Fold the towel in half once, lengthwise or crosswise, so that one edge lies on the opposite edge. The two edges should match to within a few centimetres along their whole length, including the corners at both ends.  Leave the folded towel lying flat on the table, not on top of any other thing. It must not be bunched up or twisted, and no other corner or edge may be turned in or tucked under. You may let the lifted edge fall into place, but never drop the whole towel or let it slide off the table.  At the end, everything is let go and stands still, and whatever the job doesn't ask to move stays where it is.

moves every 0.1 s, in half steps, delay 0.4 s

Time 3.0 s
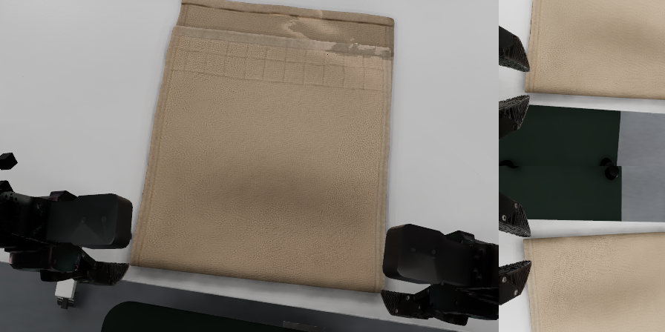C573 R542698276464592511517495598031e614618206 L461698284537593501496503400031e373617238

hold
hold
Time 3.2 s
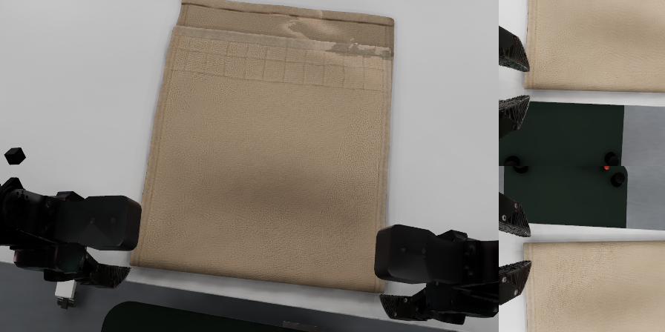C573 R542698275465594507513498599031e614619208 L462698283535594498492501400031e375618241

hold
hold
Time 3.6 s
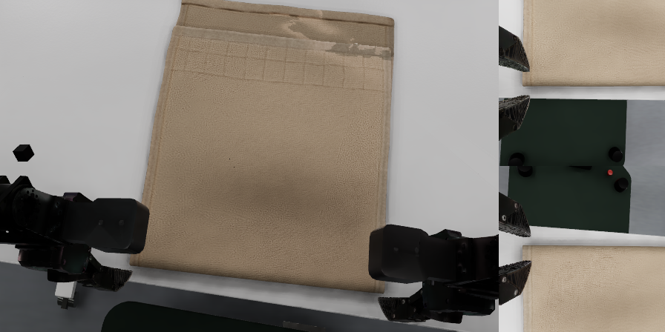C573 R541699275466594504511499599031e613620210 L462698282533594497490500401031e376619242

R474528491 L526530487
R483534497 L517536493
R492530502 L510530498
R494522499 L508522498
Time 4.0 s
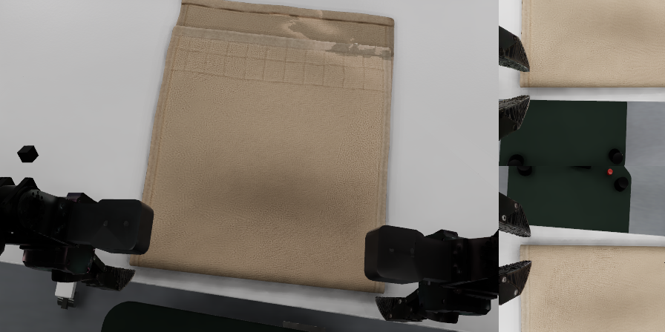C573 R540700274466594505510499599031e612621210 L464700282533594497490501400031e377621242

R496512501500502500470 L504510501500500500469
R498504498500502500470 L502504500500500500469
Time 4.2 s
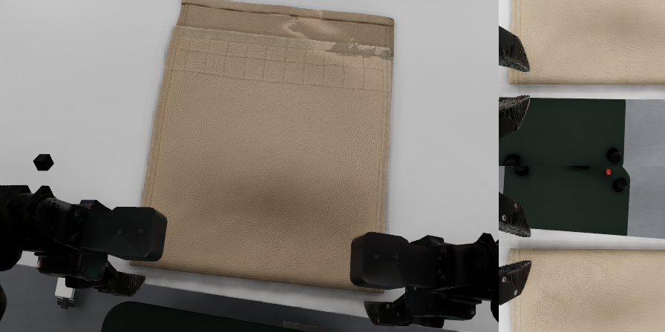C573 R537703274466594504510499599031e611623210 L466703281533594497490500401031e379624243

R500502498500502500480 L500502500498500500478
R500502498500500500493 L500502498498500500492
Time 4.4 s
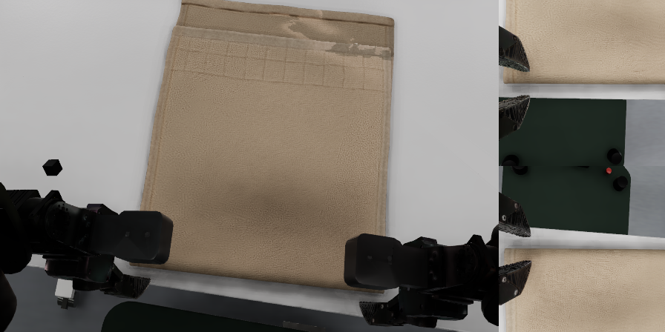C573 R536706274466594504510499599031e610625211 L467706281533594496490500401031e380625243

R500502498498500500492 L500502500500500500492
R500500498498500500492 L500502498500500500492
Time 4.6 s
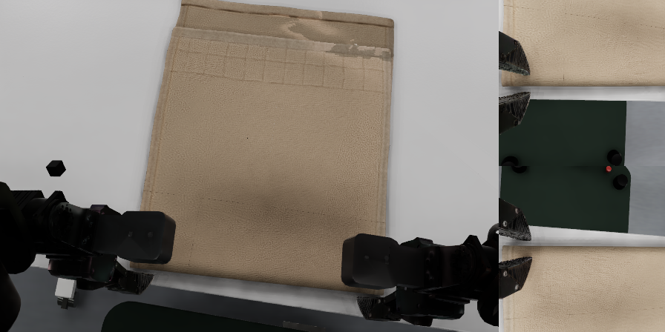C573 R536707274466594505511499599015e609625211 L468706281533594497490500400016e380626243

R500490498 L500490500
R500480498 L500480500
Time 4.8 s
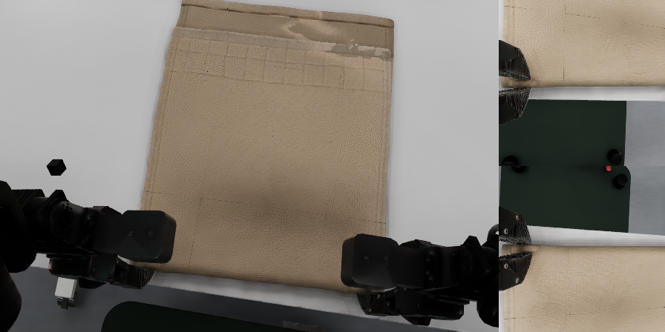C573 R536707274466594505511499599009e609625211 L468706281533594496490499401009e380626243

R500464500 L500464502
R500452502 L501452504
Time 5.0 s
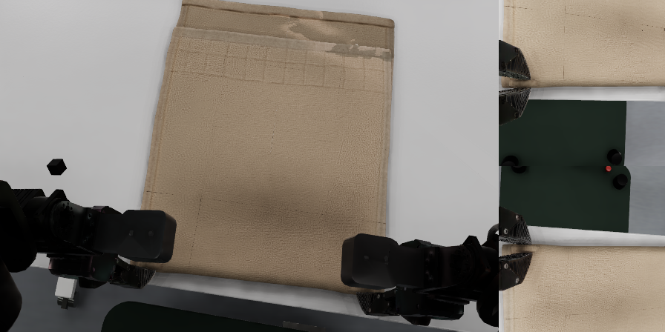C573 R536707274466594505511499599009e609625211 L468707281533594496490500401009e380626243

R501468504 L501466506
R501488504 L503488504
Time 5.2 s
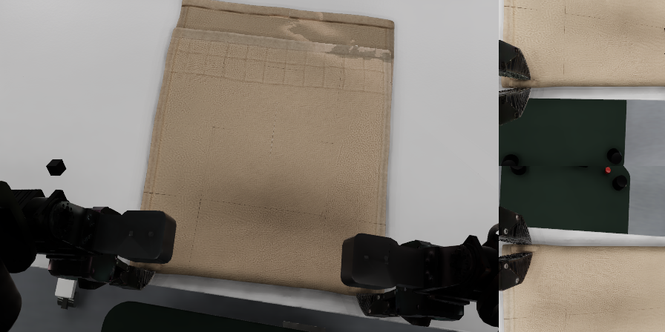C573 R536706274466594504511500599009e609625211 L468706280533594496490499401009e380626243

L502498500
hold
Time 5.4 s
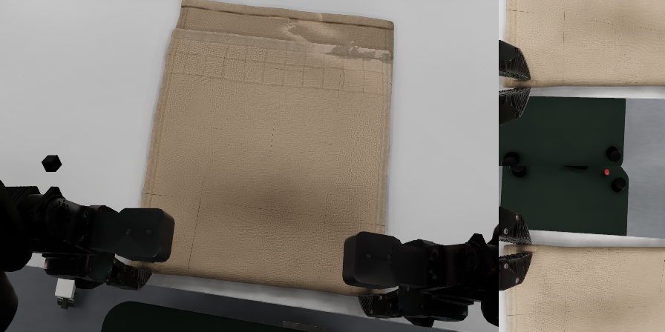C573 R536702273466594504511500599009e610624211 L467702280533594495490499400009e380625244

hold
hold
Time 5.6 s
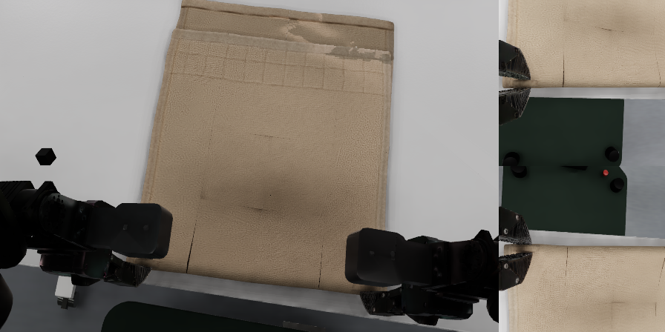C573 R536700274466594504511499599009e611624212 L467699281533594496490499400009e379624244

hold
hold
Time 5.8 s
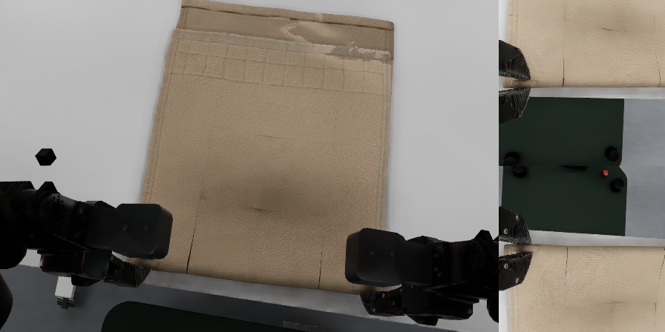C573 R536699274466594504511499599009e611623212 L468699281533594496490499400009e380624244

hold
R499470496492502500492 L500466498492502500492
R498438490482502501492 L499434496482504501492
R496408499480504504492 L500406508480504504491
R498396498478504504492 L502394508478504504491
R498390500484504503492 L502390510482504501491
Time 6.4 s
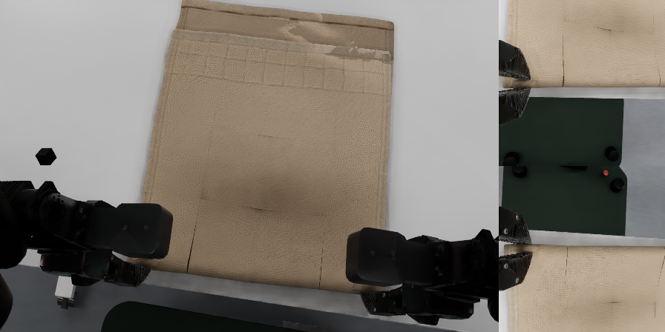C573 R536698273466594502512502599009e611623212 L468698280533594494490497401009e380624245

R496392499486504503492 L503392507486504501491
R498394511492502502492 L503394518492502502491
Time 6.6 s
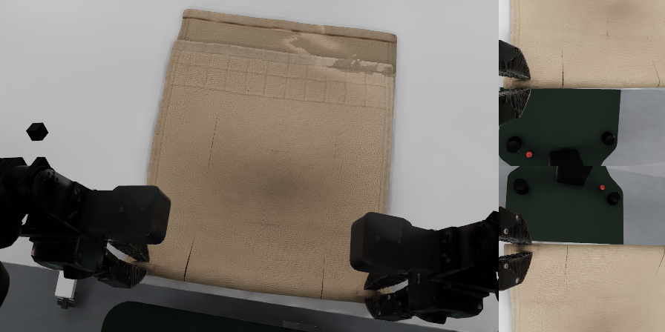C573 R536691270465594494512511599009e611622216 L467690278532594485488488401009e380623250

R501398526 L506398529
R505432550 L510430551
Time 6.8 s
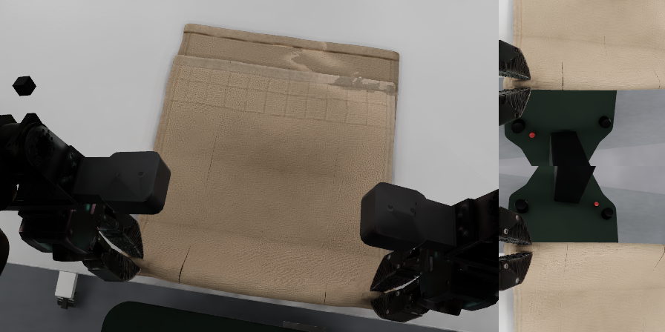C573 R536680269464592486514520597009e611620222 L467679278530592476487479403009e382620257

R509464568 L513464567
R509480570e499460539 L511480569e513458538
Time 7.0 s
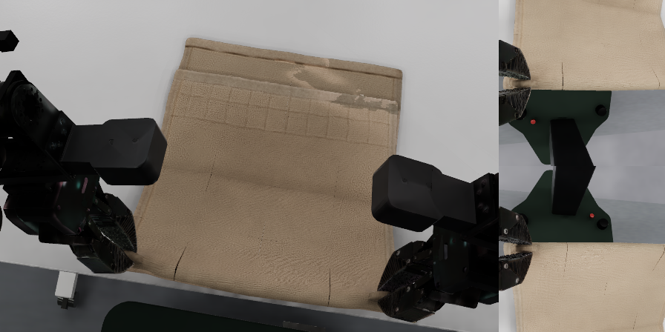C573 R536669268463591481515526596009e612616228 L467668278529591470486473405009e383616263

R510494571498502500493e497460537 L509494570498500500491e513460534
R515504579 L507502580
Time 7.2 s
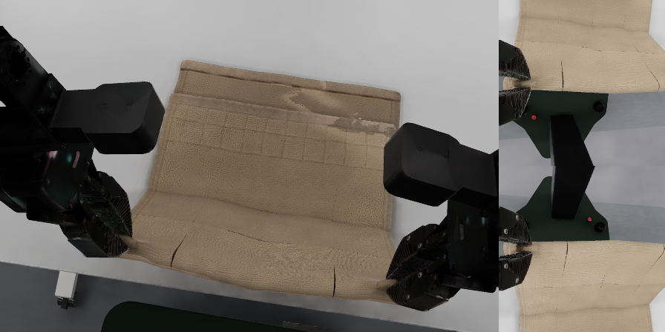C573 R536660271463591481515526596009e612612233 L468659282529591470486473405009e385612269

R514514575498502498492 L508514574496498503491
R513520569494502499492 L509518570494498501491
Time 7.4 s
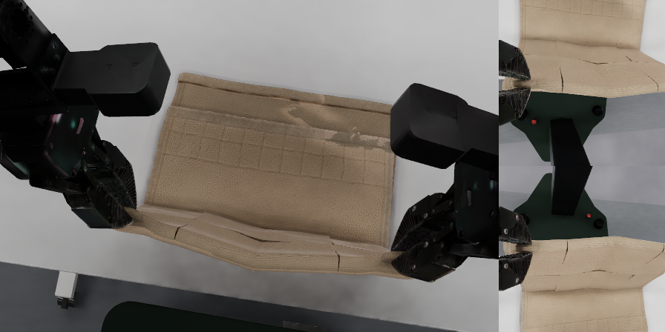C573 R537657278463591481514526596009e612609237 L470656288529591470485473405009e387609273

R513524569492502502492 L509522570492498502491
R513526569492502502492e479480541 L507526570492498502491e533480534
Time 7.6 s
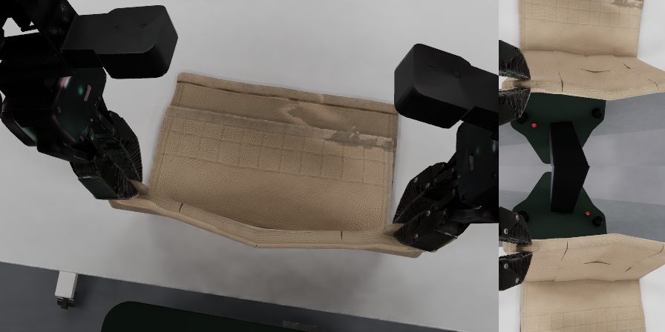C573 R538656285462591481514526596009e611605241 L471655296529591470485473405009e388605276

R508516541e491474526 L504516542e517474523
R508518541498502498492 L502518542496498503491
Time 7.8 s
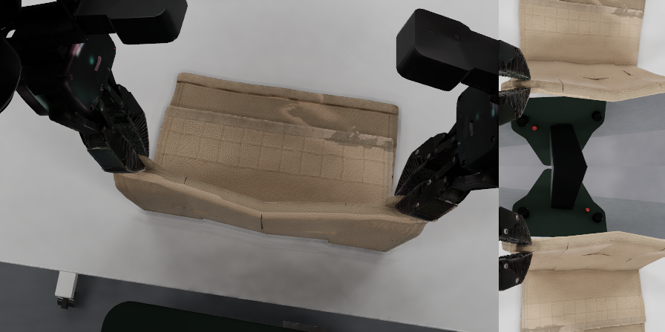C573 R539658292462590480514527595009e609605244 L472657303529590468485472405009e391605279

R508532553494500499492 L506532554493500503491
R512540561490500500492 L508540562490500502491
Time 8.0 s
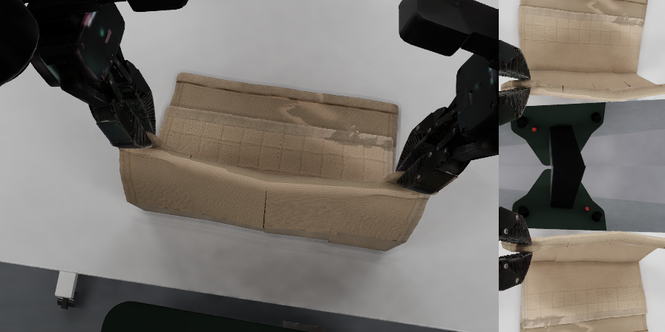C573 R540660299461589477514530594009e607604248 L473659309529589466485469406009e394604282

R507524537 L503524538
R506530533e480490524 L502530534496498503491e523490516
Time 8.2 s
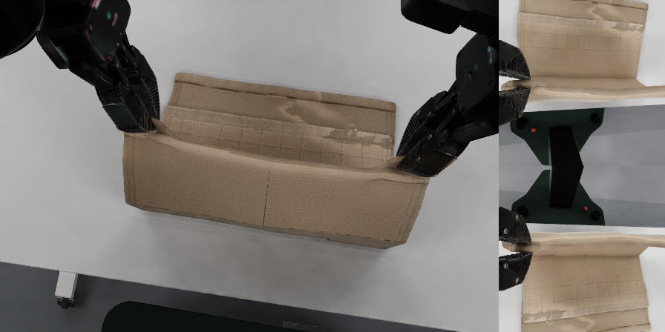C573 R541661303461589476515531594009e606602251 L474661314529589465485468406009e397602284

R506544544496500501492e470492532 L504544544494498503491e539492521
R510552551494502499492 L503552550494498503491
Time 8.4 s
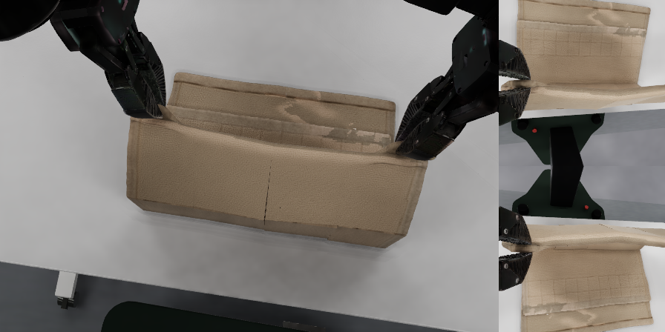C573 R542665309461588474514534593009e603602254 L475664320528588462485465408009e401603287

R506536531 L500536531
R506546523496500499492 L501546524
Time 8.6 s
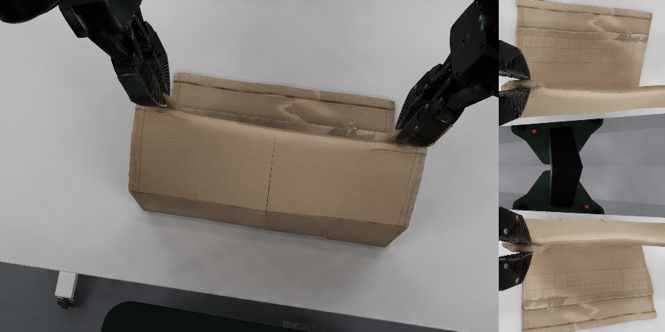C573 R542668313461588472515536592009e600602257 L475667323528588461485463408009e404603289

R506558529 L504558530496500501491
R505564526 L501564526
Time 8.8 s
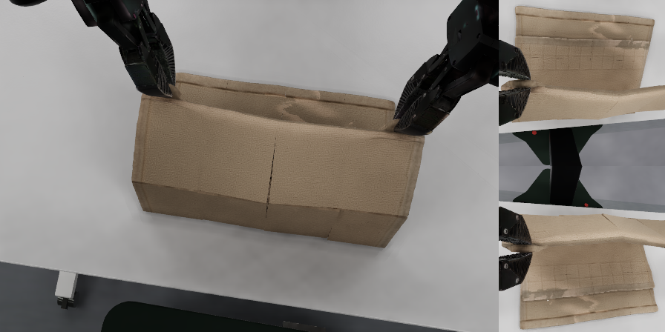C573 R543671318460587471514537592009e597602260 L476670328527587459485462409009e408602291

R504544520496502499493 L497546519e536502509
R507534517e469498520 L497534519e530496508
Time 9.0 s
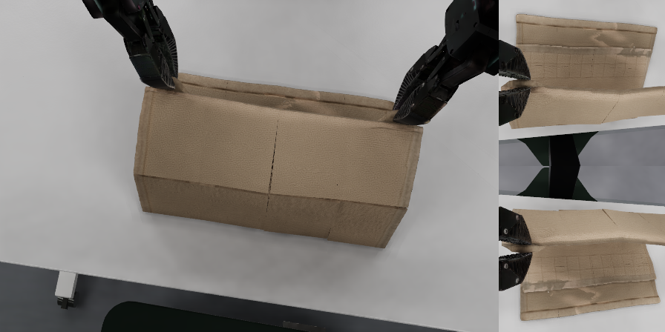C573 R544674322460587471515538592009e594602263 L477673332527587459486461409009e412603292

R505532515e475496517 L495530517
R507528515 L499526515
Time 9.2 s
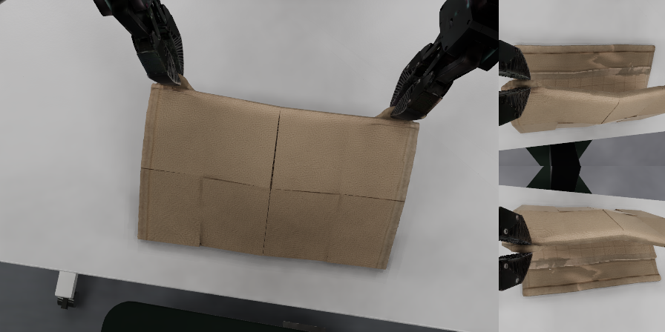C573 R544680325460586469514539591009e590604265 L478679335527586458485460409009e416604293

R504522511 L498522511
R504518509 L500520508
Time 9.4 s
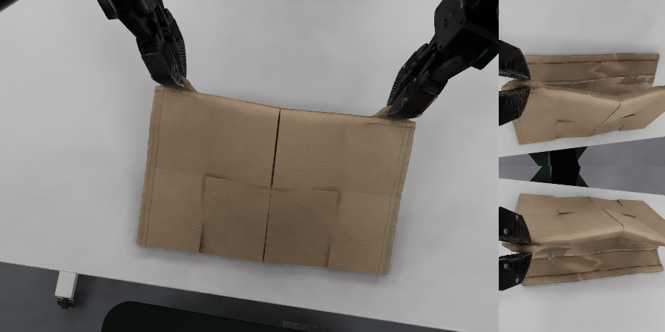C573 R544684326460586468514540591009e586605267 L478683337527586457486460410009e420605294

R501518506 L499518506
R501518504 L499516504
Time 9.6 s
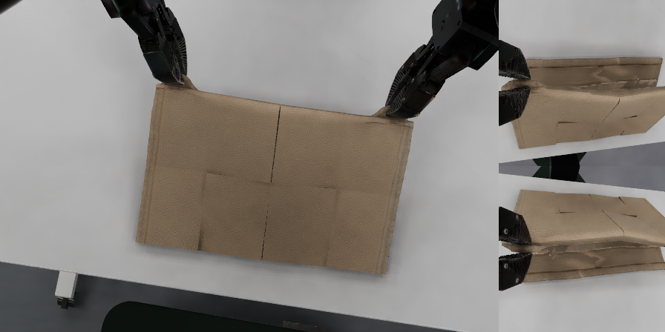C573 R545687328460586468514540590009e583605269 L478686339527586457486460410009e423605295

R501518504 L499516504
R501518504 L499516506e523498504
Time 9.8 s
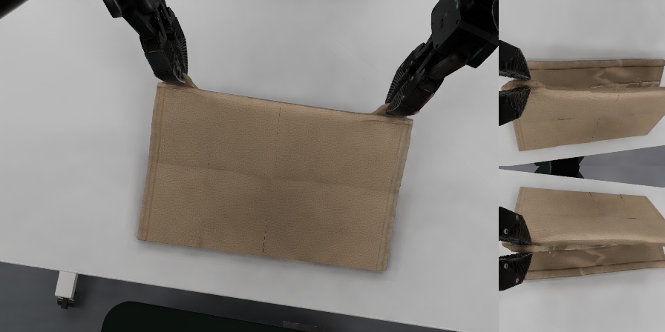C573 R545688329460586469514540591009e581605270 L478688340527586457486460410009e425606295

R500514502 L498512502e517494505
R498508500 L496504501
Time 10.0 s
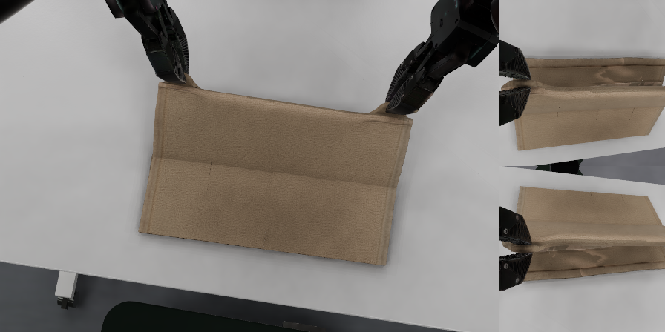C573 R545690330460586469515540591009e580606270 L478689341527586457486460410009e426607295

R500504498
R500504498
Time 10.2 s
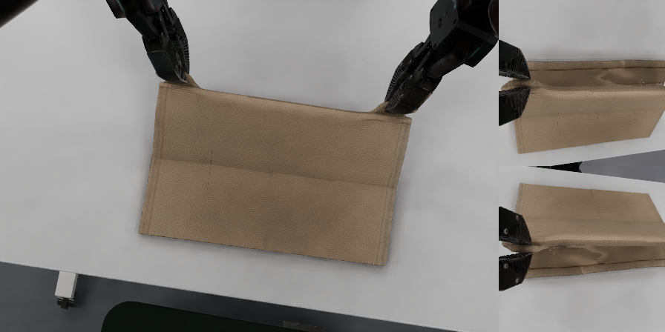C573 R546691331460586469515540591009e578606271 L478691341527586457486460410009e428607295

R500504498
R500504498
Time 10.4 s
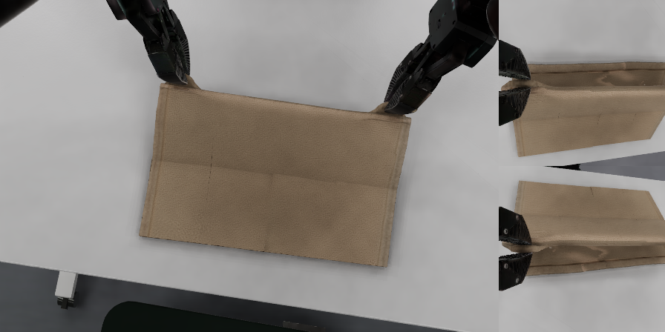C573 R546692331460586469515540591009e577607271 L478691341527586457486459410009e429606295

hold
R500504500502500500518 L499502504500500500516
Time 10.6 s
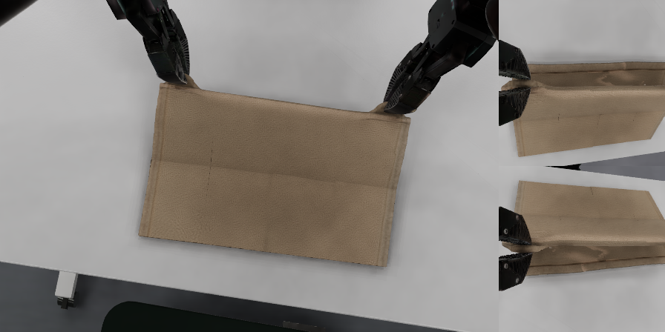C573 R545692331460586469515540591009e577607271 L478691341527586457486459410009e429606295

R503504504504500499518 L497504507500500500516
R503484507510500498524 L498486511508500500524
R505466513516500497516 L499468515516500499516
R500434512524498497509 L502434512524500495510
R498412511528498497500 L505414505528500495500
